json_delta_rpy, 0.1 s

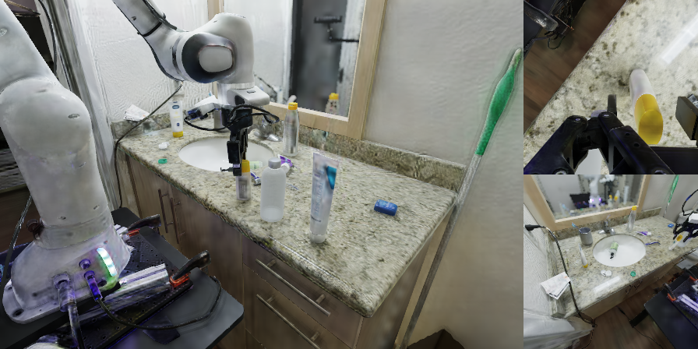R 354 -93 96, 0 -1 -100, 81 59 -1, 58. Camera -87 -574 398, 66 60 -44, 68 -74 1

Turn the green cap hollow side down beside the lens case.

{"arm": {"position": {"x": 0.0, "y": 12.4, "z": 10.5}, "rotation": {"roll": 1.7, "pitch": 1.7, "yaw": 0.4}}}
